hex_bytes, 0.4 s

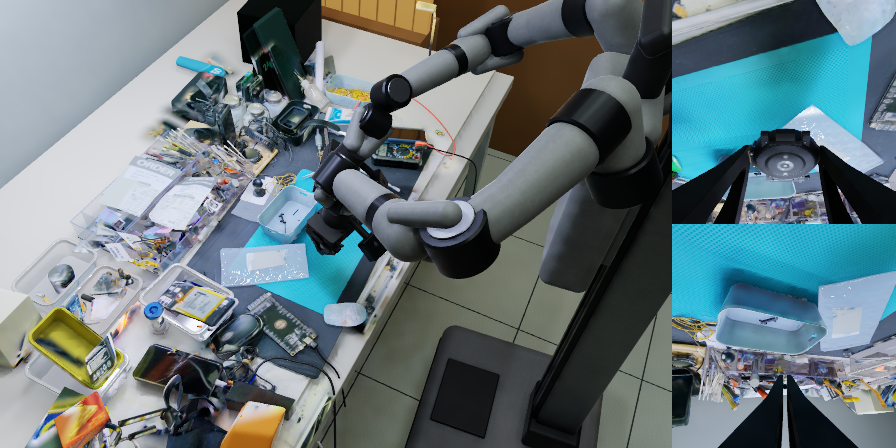R -28 943 931, -55 83 1, -10 -5 -99, 3. L -4 963 806, -15 98 14, -65 1 -76, 49. Camera 1068, 1 75 66, 100 -1 0

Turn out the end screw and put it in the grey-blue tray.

75F6E995A923A37A8AFFF8A586B9607787EC5BFEDE
